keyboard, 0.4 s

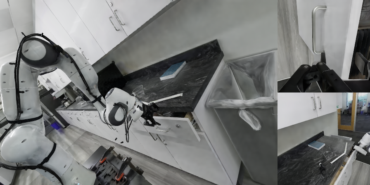R -124 436 688, 36 91 22, 62 -41 67, 55. Camera 382, -19 30 93, 85 53 0

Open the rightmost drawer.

> f5
